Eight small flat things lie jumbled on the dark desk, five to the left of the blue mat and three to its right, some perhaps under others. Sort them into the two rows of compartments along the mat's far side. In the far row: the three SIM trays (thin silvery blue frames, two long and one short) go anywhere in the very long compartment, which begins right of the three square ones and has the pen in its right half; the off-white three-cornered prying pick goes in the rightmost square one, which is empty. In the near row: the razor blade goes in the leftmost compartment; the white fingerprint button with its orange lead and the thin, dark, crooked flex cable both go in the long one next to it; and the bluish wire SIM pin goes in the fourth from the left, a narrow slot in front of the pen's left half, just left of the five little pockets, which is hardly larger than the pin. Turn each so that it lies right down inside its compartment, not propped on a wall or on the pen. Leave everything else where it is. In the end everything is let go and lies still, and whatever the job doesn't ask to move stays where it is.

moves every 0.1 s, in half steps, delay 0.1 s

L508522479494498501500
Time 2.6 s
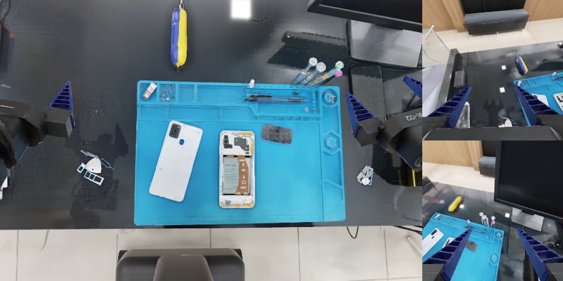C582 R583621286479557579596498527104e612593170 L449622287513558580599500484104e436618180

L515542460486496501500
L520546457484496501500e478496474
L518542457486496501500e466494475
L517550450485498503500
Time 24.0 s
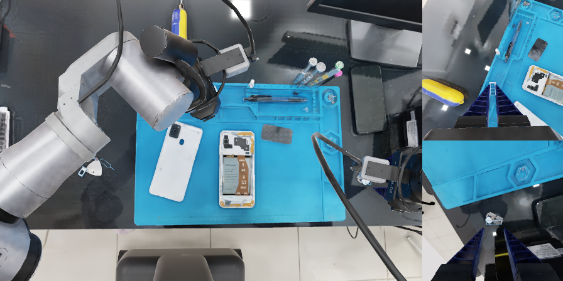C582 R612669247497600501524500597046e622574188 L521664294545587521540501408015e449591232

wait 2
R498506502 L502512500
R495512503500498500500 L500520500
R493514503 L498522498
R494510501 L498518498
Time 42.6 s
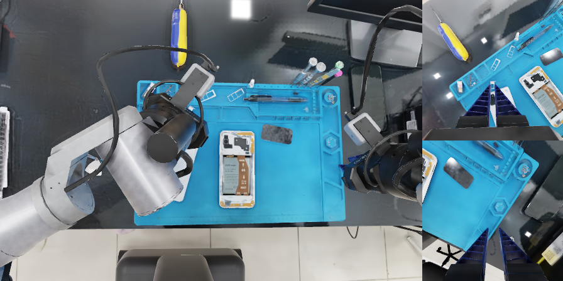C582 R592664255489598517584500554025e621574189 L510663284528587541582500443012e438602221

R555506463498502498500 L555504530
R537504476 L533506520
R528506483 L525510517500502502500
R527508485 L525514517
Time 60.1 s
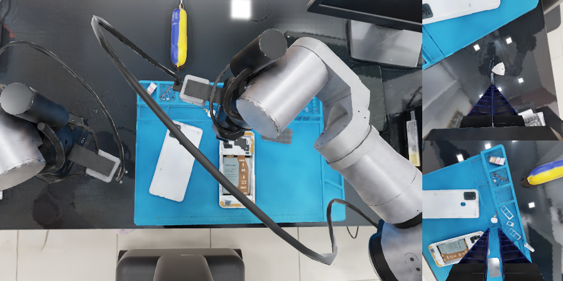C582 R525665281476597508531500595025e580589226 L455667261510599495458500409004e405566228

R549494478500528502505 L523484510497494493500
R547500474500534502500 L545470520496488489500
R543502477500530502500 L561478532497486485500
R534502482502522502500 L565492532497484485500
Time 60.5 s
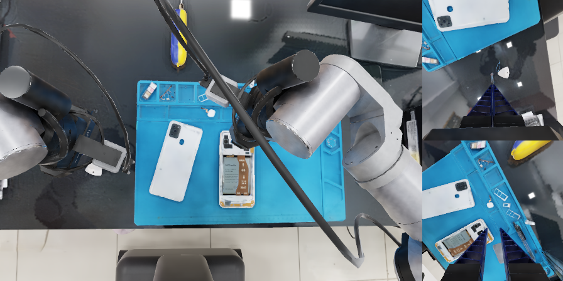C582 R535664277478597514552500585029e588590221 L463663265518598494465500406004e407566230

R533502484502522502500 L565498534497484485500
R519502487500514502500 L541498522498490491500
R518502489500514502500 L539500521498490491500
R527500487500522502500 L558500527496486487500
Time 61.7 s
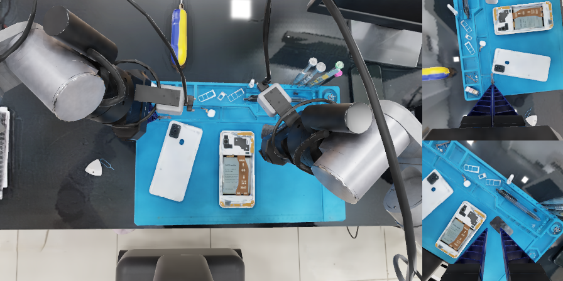C582 R552663270484596524583500556029e602592206 L494664281544590498494501400004e426577236

R536504482500522502500 L557526523499486486500
R540502479500528500500 L530514516499492492500
R549502476502536500500 L506506503
R552502473502536500500 L500502500
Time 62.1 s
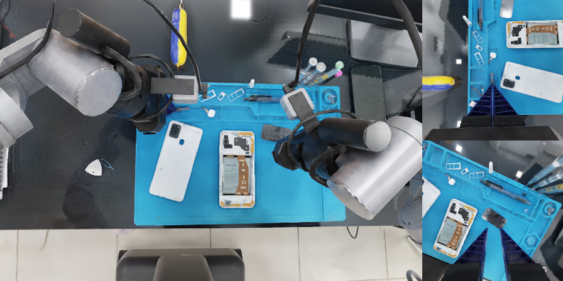C582 R561664266490595528593499536029e606592200 L501667284549587501500501400004e431580236

R551502475502536502500
R551502475502536502500
R553502475502536500500
R551502475502536500500
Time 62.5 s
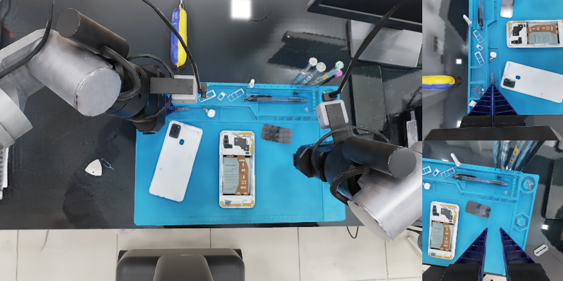C582 R572664262497595532600500509029e610592190 L501667284550587501500501400004e431580236

R553504475502536500500e506506456
R554504473500536500500e504508458
R550504472500538500500
R551504475502536500500 Le503510496
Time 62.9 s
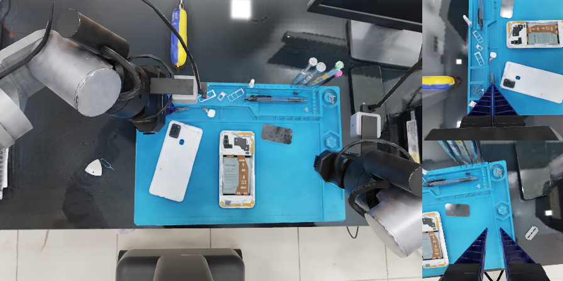C582 R584664257507594532598499481029e611592182 L501668284550587501500501400004e431581236

R549506474502536500500 Le503510496
R553506475502536498500
R552506473500536500500
R528504483500522500500
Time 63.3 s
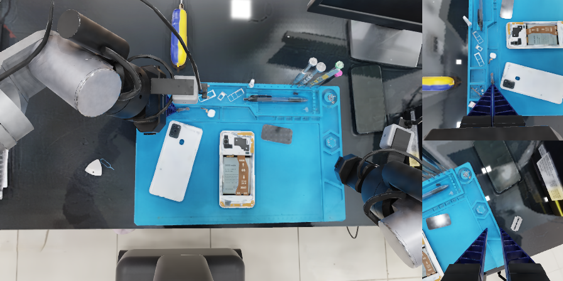C582 R595664252516594531589500455029e612593176 L502668284550587501500501400004e431581235

R525506486500518500500
R530508483500522500500
R534510482500524500500
R516508489500514500500
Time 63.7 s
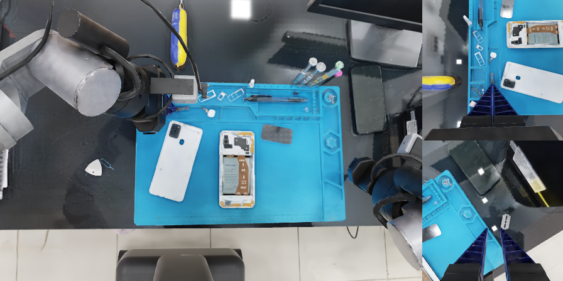C582 R601665250521593529582500442029e612593173 L501667284550587501500501400004e431581235

R514510490500510500500
R514510490500512500500
R514510488498512500500
R512510490498510500500
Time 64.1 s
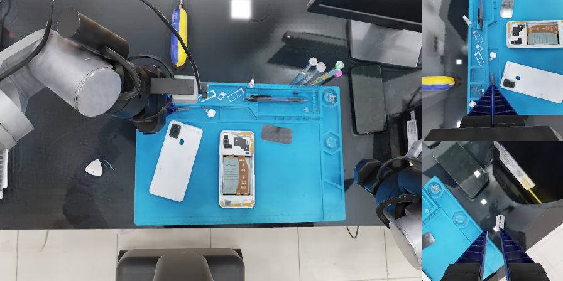C582 R604666248523593528577499436029e611594172 L501668284550587501500501400004e431581235

R512510492500508500500
R510508492500508502500
R507508493500508502500
R507508493500508500500
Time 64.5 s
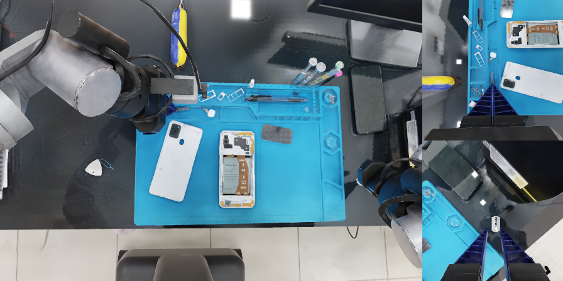C582 R606667247525593526573500432029e611594171 L501668284550587501500501400004e431581235

R505508495
R503506496
R501504496
R498502498
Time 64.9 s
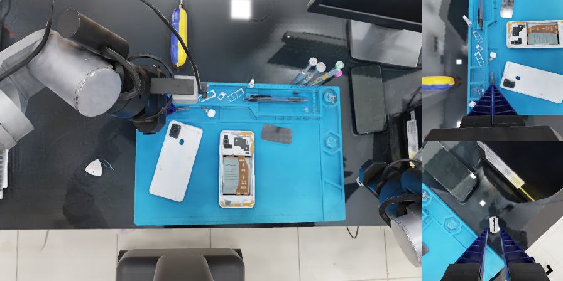C582 R607668247526593526572500430029e610595171 L501668284550587501500501400004e431582235

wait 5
R502510500 L500504500
R502518500 L498508500
R502520498 L498508500
R502516500 L500506502
R502512500 L502504502
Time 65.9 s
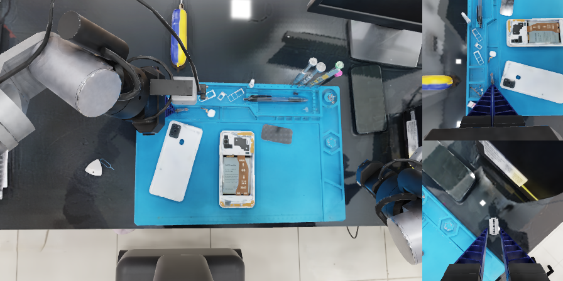C582 R607671247525593526572500430029e610595170 L501669284549587501500501400004e431582235

R502510500 L500508502
R500508502 L500510500
R500508502 L500510500
R500506502 L502508502
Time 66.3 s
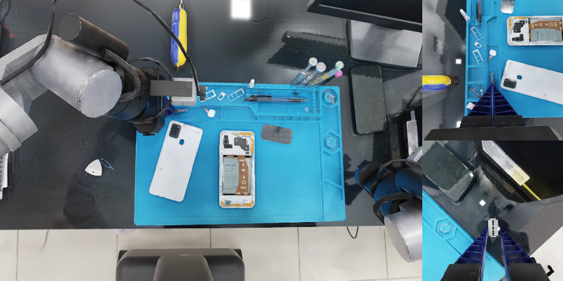C582 R608673247526593526572500430029e609596170 L501671284550587501500501400004e432583235

R500504498
R498504498
R498504498
R498504498
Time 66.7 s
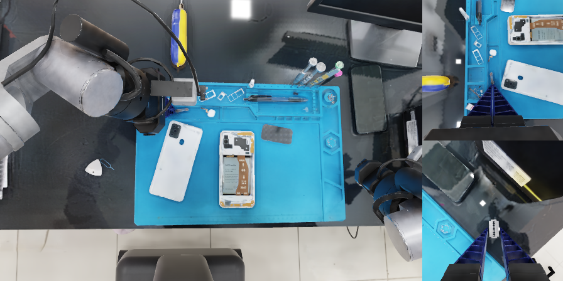C582 R608673248526593526572500430029e609596171 L501671284550587501500501400004e432583235

R499504496
R499504496
R498504498
R498504498
R498504498
R499504496
R499504496
R499504496
R499504496
R499504496498498500489 L500500498500500502507
R499504496498498500489 L500500498500500502507
R499504496498500502494 L500500498500500500505
R501504496
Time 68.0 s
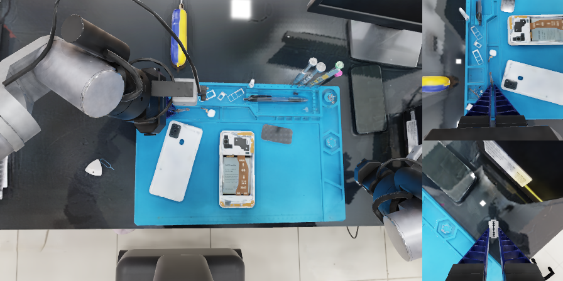C582 R608673248525593526572500431021e609596171 L501671284549587501500501400009e433583235

R501504496
R501504496
R501502496500486500500 L498490502
R501502496500472500500 L498480502
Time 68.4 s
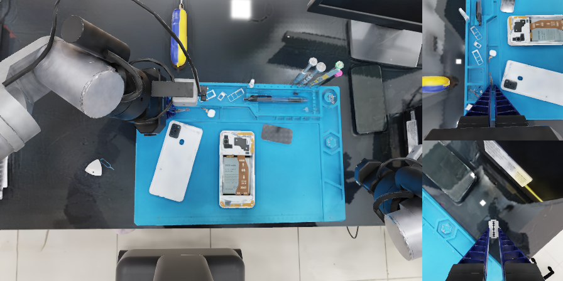C582 R607673248524593527575500434021e610595170 L501671284549587501501501400010e432583235

R501502494498476500500 L496478501
R501502494498484500500 L496480501
R501502494500488500500 L496482501
R501502496500492500500 L498484502
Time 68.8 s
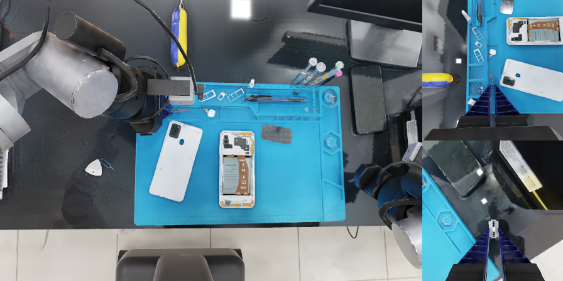C582 R607673248519593531584500446021e612592169 L499668284549587501501501400010e429581235

R503502496498492500500 L497486504
R503502496498492500500 L496486501
R503502496500494500500 L498486502
R503502496500482500500 L502490502
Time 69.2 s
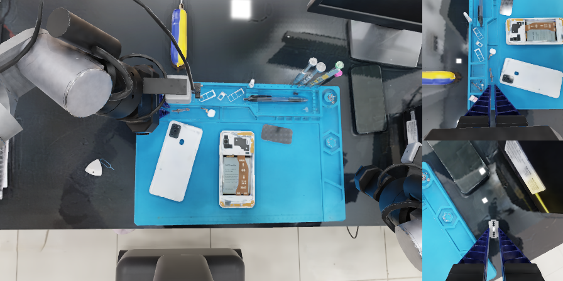C582 R607673248518593532587500450021e614590168 L498666284549587501501501400010e428580235

R503502496498472500500 L504494503
R503502496494470501500 L504494503
R503502496491468502500 L504496503
R505500497489468502500 L504496503
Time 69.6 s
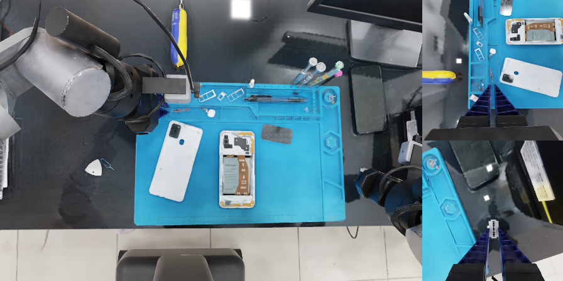C582 R607673247509594532596501472021e616586169 L498666284549587501501501400010e428580235

R504500499490470500500 L504496501
R506500501494484499500
R504500501
hold
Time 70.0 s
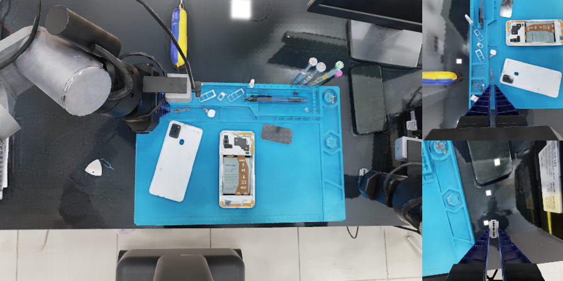C582 R607673247504596528599500485021e619583171 L499665284549587501500501400010e428580235

hold
R502500500500498500509
R502500498500498500509
R502500498500500498506
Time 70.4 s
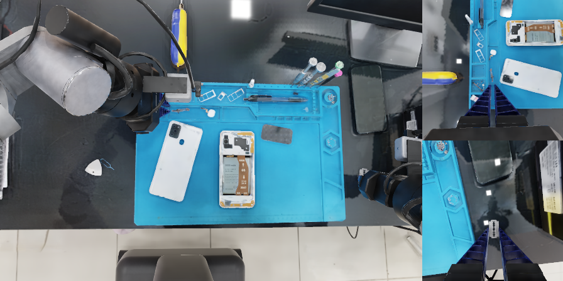C582 R607673247504596528599500485028e619583171 L499665284549587501501501400010e428580235

hold
hold
hold
R498500498487500502500
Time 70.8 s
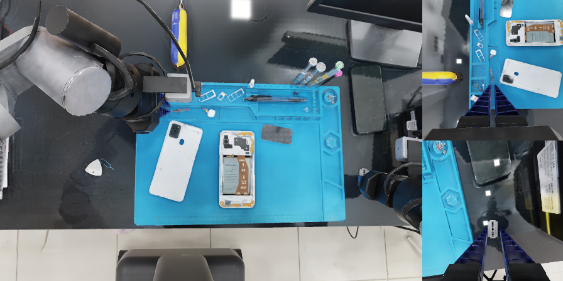C582 R608673247505596529599499485029e619583173 L499665284549587501501501400010e428580235

R499498496477500504500
R502498500475502504500
R504496503477502504500
R501496506477500504500
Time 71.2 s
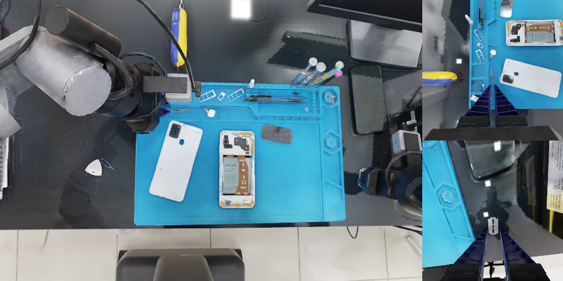C582 R607673245501599510599500485029e618584181 L499665284549587501501501400010e428580235

R501496504477502502500
R501502506488502500500
R502508509
R501506504
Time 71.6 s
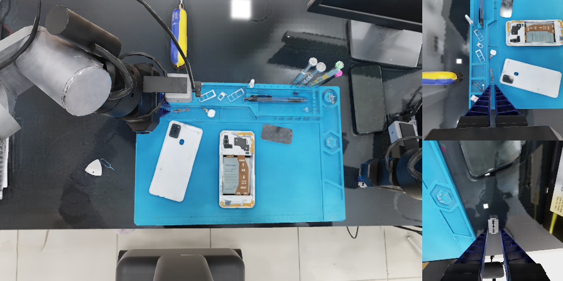C582 R607673246500600499599500484029e616584189 L499665284549587501501501400010e428580235

R502504502
R500504502
R500504502
R500504502
R500504502
R500504502
R500504502
R500504502
R500504502
R500504502
R500504502
R500504502
R500504502
R500504502502500500489
R500504502502500500489
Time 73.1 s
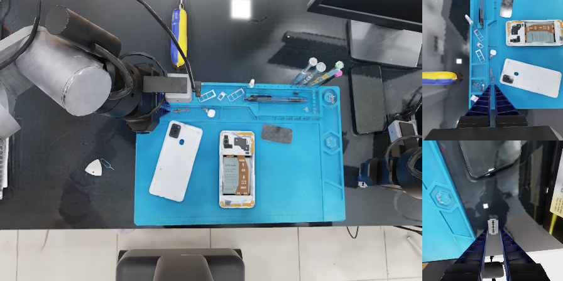C582 R607673246500600500599500484025e616585189 L499665284549587501501501400010e428580235

R502504500500500500494
R500502500
hold
hold
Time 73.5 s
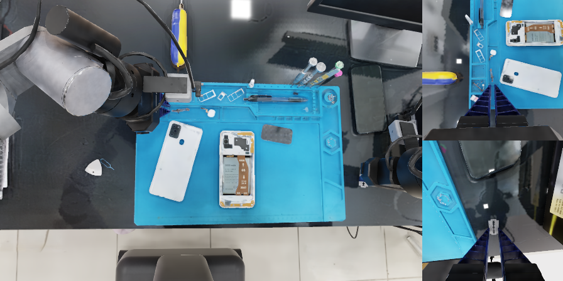C582 R607673246500600500599500484021e616584186 L499665284549587501501501400010e428580235

R500500500517500497500
R500496500532500494500
R501496496536500494500
R499496496536498494500
R498496498536498494500
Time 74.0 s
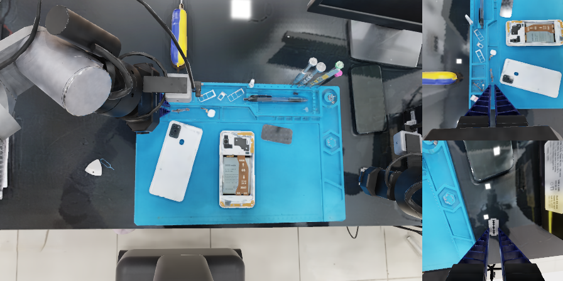C582 R607673246505597525599499484021e619583174 L499665284549587501501501400010e428580235

R498496498538500495500
R498490498521500498500
R497484495
R503470507
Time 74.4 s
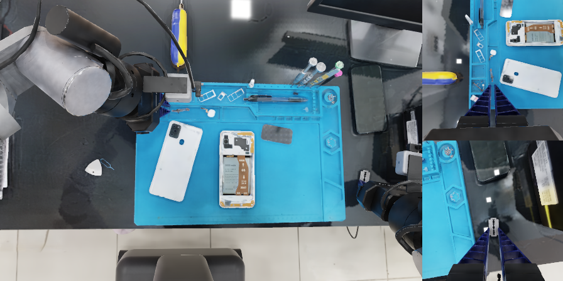C582 R607672245506592539599500484021e619581162 L499665284549587501501501400010e428580235

R503462507
R503474507
R503488507
R501496504
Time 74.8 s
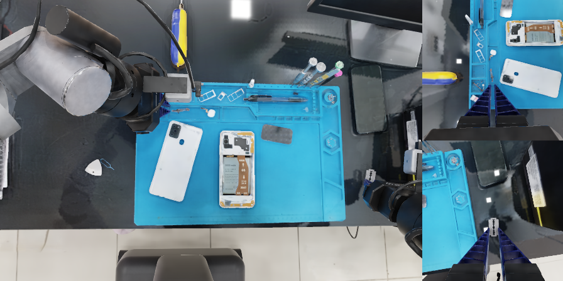C582 R607668245506592539599500484021e620579162 L499665284549587501501501400010e428580235

R501494504
R501494504
R503496505
R501496504
R502498502
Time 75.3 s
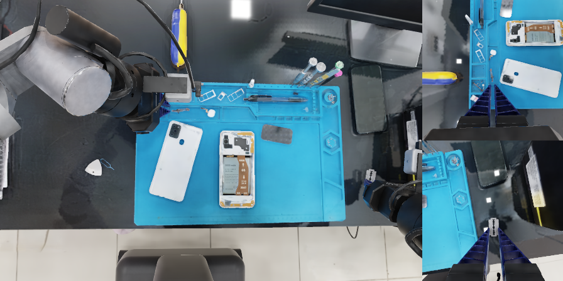C582 R607667246507592540599500484021e620578163 L499665284549587501501501400010e426580234

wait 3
R478486508500492500500 L482490487500492500532
R457474514500482500500 L467482472500484500532
R437482521502474500500 L453492459500480500518
R431496520500472500500 L452500451498478500500
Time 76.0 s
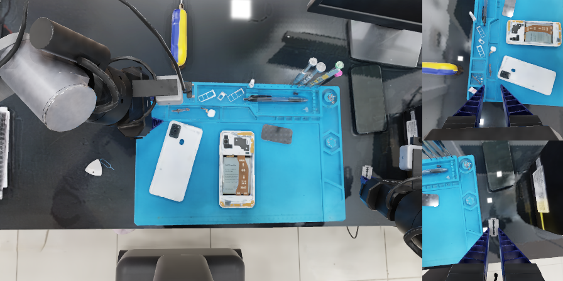C582 R600664249503591541600499495021e620578166 L493662280549587507512501401041e418578231

R438500515500476502500 L457504456498482500500
R438500517500476502500 L459502458500482500500
R432502518498474500500 L453502455500478500500
R438502517500478500500 L457504458498482500500
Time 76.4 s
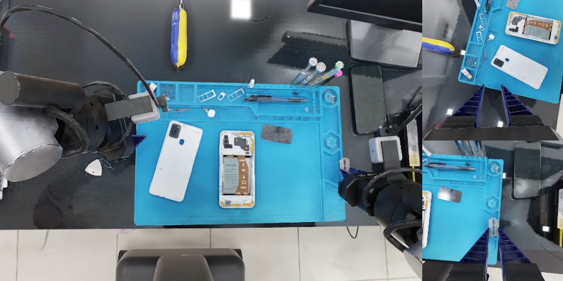C582 R587663253495591540599499514021e619581172 L483662272547587515529501404041e405575224

R438502517500478502500 L459504456498480500500
R432502518500474502500 L453504457500476500500e453498447
R442500518500476500500 L459504458498482500500e460500450
R442502516498476500500 L459506458498480500500
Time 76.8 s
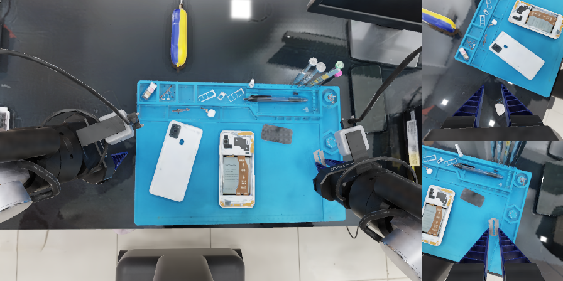C582 R575663257488591539595499531021e617586179 L474663264544587521543500410041e396574214

R434504518498474500500 L453506459500476500500
R440502517500478502500 L459508458498480500500
R442502516500478502500 L460514462500480498500
R436502517500474500500 L456520462500476498500
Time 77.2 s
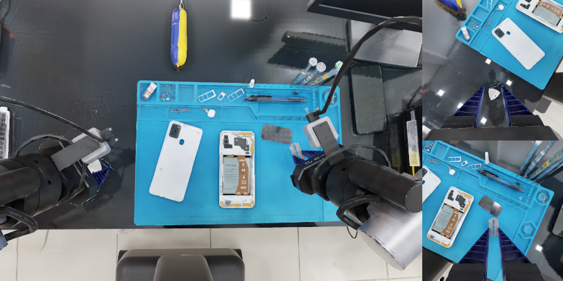C582 R562663261481591536588500547021e613589187 L465665257540587530557501418041e390572205

R440502516500476500500 L460522460498480500500
R442502516498476500500 L483510481498492500500
R436504519498474500500 L497502493
R442502518500478500500
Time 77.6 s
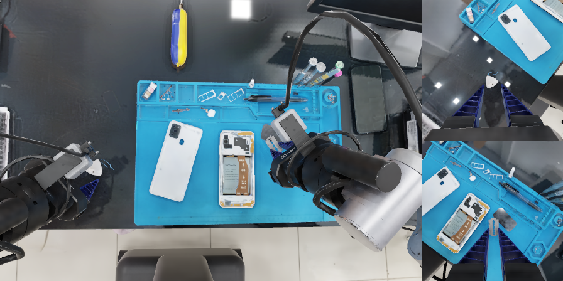C582 R549663265474591532577499563021e608592196 L460667252538587532564500423041e387573199

R442502516498478500500
R436502517498474500500
R442502518500478500500
R444504516500478500500
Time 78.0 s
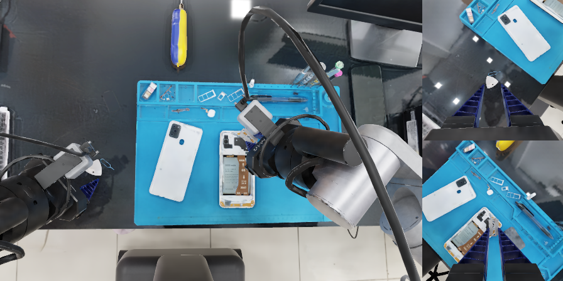C582 R537663269469591528566499575021e600594205 L460667252538587532564500423041e387572199

R436504517498474500500
R442502516498476500500
R444502516500476500500
R438504517500474500500
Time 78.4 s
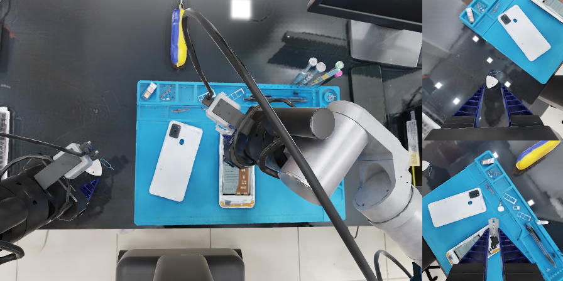C582 R525663273465591521551499586021e592594214 L460667252538587532564500423041e387572199

R442504516498478500500
R444504518498478500500
R438504519500474500500
R442504516500478500500
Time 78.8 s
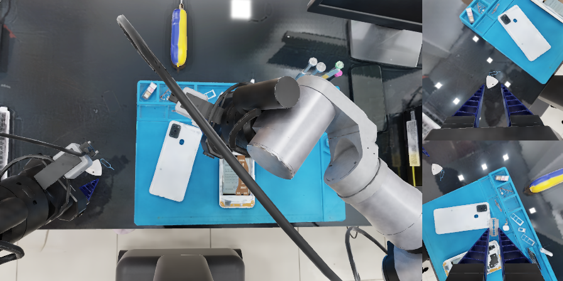C582 R512664277461591514534500594021e582593222 L460667252538587532564500423041e387572199

R444506516498478498500
R444508516500476498500
R448504515500480500500
R472506509498490500500
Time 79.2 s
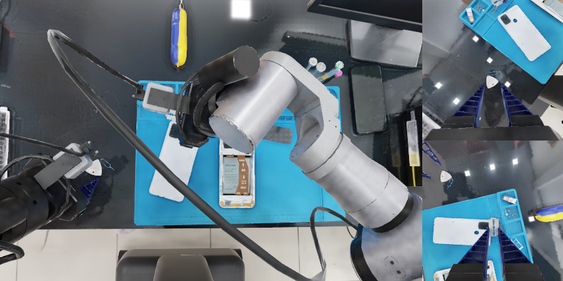C582 R501665280460591508518499598021e571591227 L460667252538587532564500423041e387572199

R476508508500492500500
R475512506500488500500
R473510505498488500500
R481510505498492500500
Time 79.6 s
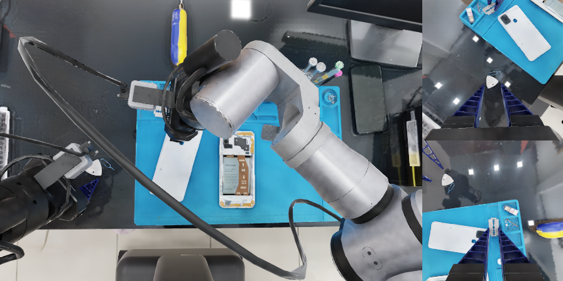C582 R496666282459591504510500599021e564589230 L460667252538587532564500423041e387572199

R485508503500494500500
R487506502
R487504502500496500500
R487506502500494500500
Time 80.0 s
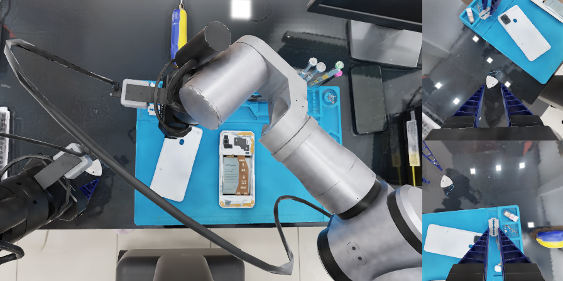C582 R493667283459591503507499600021e559588231 L460667252538587532564500423041e387572199

R487506502500494498500
R488504500
R492502499498496500500e492484511
R498504500e498486510
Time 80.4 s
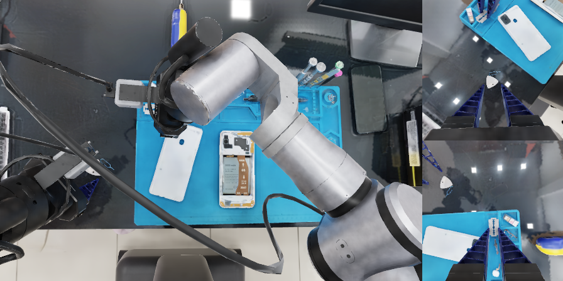C582 R490668283458591501504501600021e557587232 L460667252538587532564500423041e387572199

R507504505
hold
hold
hold
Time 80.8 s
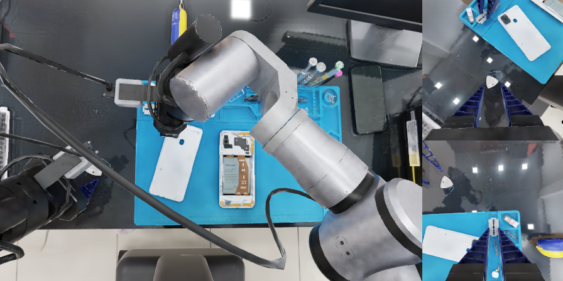C582 R491668283459591501503500600021e556585233 L460667252538587532564500423041e387573199

R498502498 L502508502
R498504500500498500500 L501516504500498500500
R496504499500496500500 L504516501
R496504499 L505516497500498500500
R496502499500498500500 L504514499
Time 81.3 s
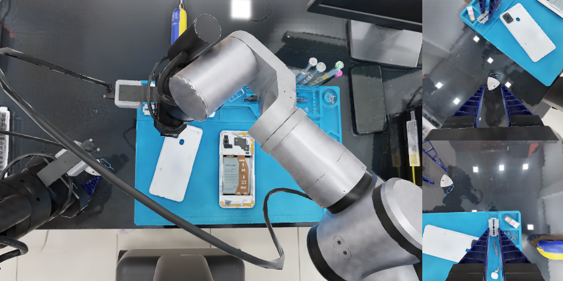C582 R491669283459591501501500600021e555585233 L460670254537587533565501424041e388575200

L503512496498498500500
R496504497e503490507 L501512496
R498508498e501490506 L501514494
R508508503 L501510494
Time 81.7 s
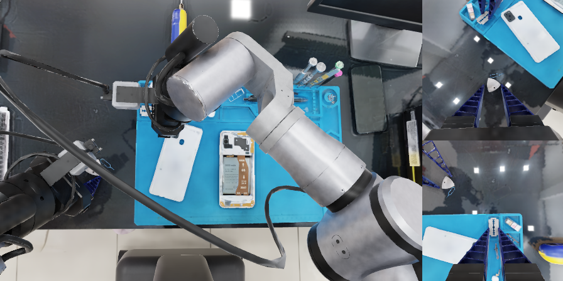C582 R490670283459591500501500600021e555584233 L460672254537587533566501425041e389576199

R502504500 L503506496
L503504496
L503502496
L501502494
L501502494
L501502496
L501502496
L501502496
L501502496
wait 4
R502500502500500500505 L500502498500500500489
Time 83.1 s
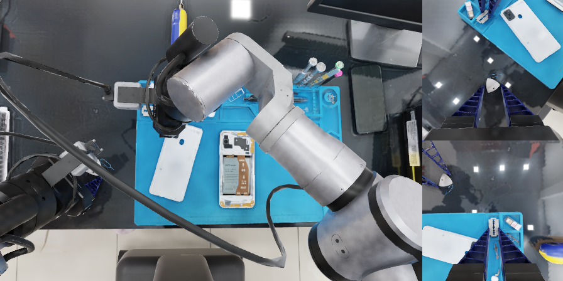C582 R490670283459591500501500600021e555584234 L461672254537587533566501424042e389577199

R502500502500500500505 L500502498500500500489
R502498502 L498502498498498500493
hold
R501498504
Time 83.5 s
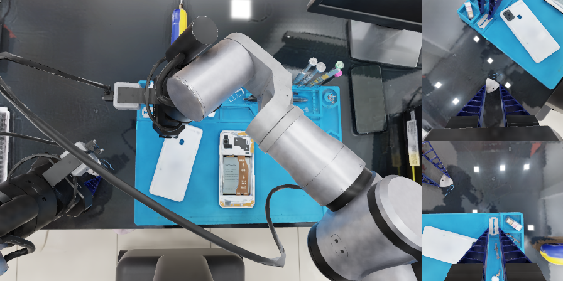C582 R490670283459591500501501600023e555584234 L461672254538587533566500425033e389577199

R501498504 L496502499
R501490504 L496496499
R501480504 L496488499
R512470502 L497474504
R519464497 L500462510
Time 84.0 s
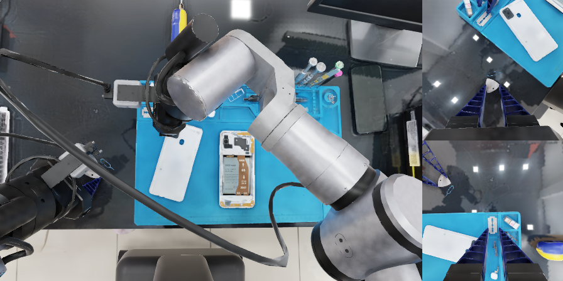C582 R491667283460591501501500600025e556583234 L460671252537588531566499425032e388576199

R513478498 L501470514
R501494496 L500486512
R499498494 L500492510
R499498494 L500492510
